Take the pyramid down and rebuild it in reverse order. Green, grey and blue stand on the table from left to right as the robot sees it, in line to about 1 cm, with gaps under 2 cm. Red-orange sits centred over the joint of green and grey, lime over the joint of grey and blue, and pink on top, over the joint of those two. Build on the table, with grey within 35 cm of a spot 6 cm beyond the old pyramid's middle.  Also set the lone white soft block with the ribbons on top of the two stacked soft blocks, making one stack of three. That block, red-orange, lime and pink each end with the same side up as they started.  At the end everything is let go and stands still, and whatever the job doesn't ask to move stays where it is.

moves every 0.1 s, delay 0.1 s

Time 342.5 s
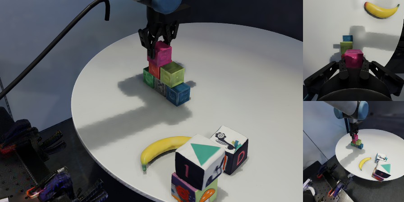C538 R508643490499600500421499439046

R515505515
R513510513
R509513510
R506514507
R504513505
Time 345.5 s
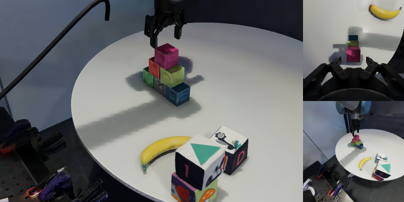C538 R512637494500600501421500438085

hold
hold
R500502500
R500502500
R500502500
R500502500
R500502500
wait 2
R504503496499503500500
R515507483499510500500
R531513463499521500500
R548520439500534500500
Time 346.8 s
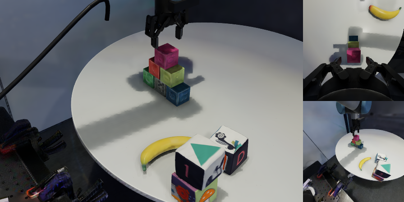C538 R515638490500600500417500444085

R562528414500547500500
R571534391500557500500
R556528409500547500500
R556530397500552501500
R553532387500556501500
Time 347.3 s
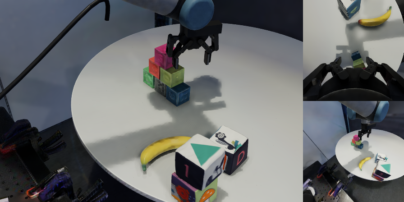C538 R532645466501600500401501486085

R540526409500545501500
R539528399500549501500
R534528396500549501500
R530529393500550501500
R524526401500546500500
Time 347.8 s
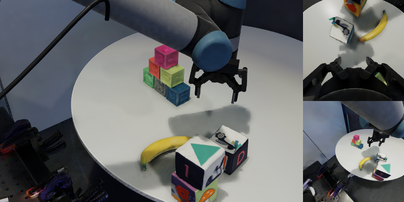C538 R546654432500600500409500542085

R516521421500537500500
R509515447500525500500
R504510468500515501500
R501506483500508501500
R500504492500504501500
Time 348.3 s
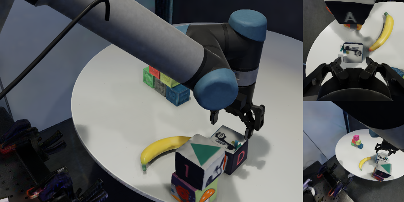C538 R550658417500600500423500564085

R499503496
R498502498
R498502499
R498501500
hold
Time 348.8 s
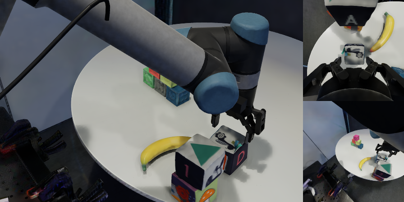C538 R550658415500600500424500565085

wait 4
R499501501
R498503501
R498507501
R499509501
R500511501
R500513501
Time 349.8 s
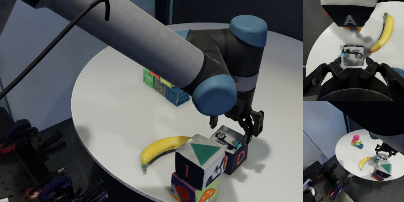C538 R549660415499600500424499565085

R500513501
R500514501
R500514501
R500514501
R501514501
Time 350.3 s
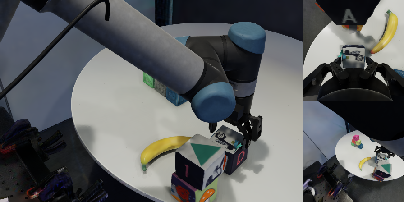C538 R549664416499600500424499565085

R501514501
R501514501
R500514501
R500512501
R500510501
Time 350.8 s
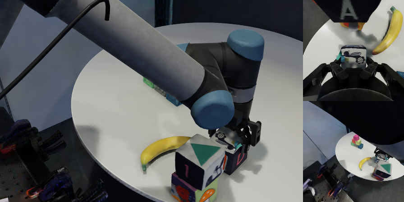C538 R549668416499600500424499565085

R500507501
R500504501
R501502501
hold
R501501500500500500460
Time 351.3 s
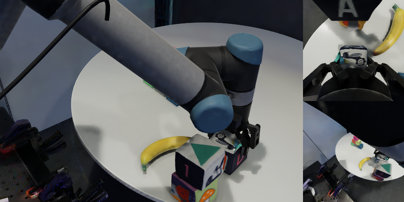C538 R549670416500600500424499565085

R501501500500500500460
R501501500500501499460
hold
R501500500500500499460
R500500500500500500460
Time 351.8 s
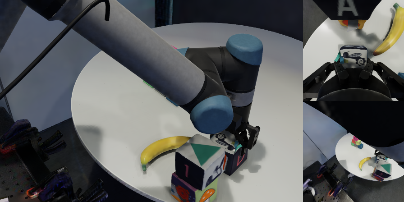C538 R549670416500600500424500565069

R499494500500500500460
R499488500500500500460
R499482500
R500477500
R501473500
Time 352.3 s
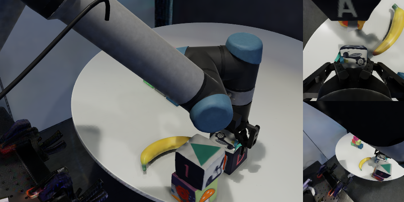C538 R548668416500600500424500565069

R501471500
R502476500
R502482500
R502487500
R502490500
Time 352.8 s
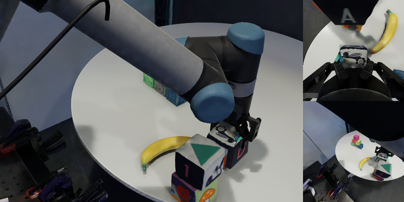C538 R548663416499600500424499565069

R502492500
R502493500
R502494500
R502495500
R501497500
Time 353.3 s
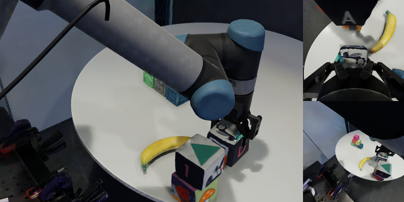C538 R549661416500600500424500565069

hold
hold
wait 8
R500491498
R499463493
R496428488500501501490
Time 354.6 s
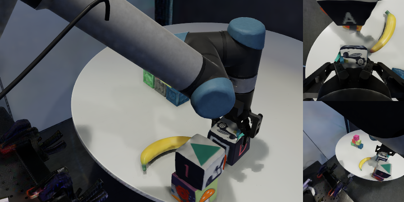C538 R549660416500600500424500565069

R491395482
R485380480500502500490
R483392482
R486421486
R490449491
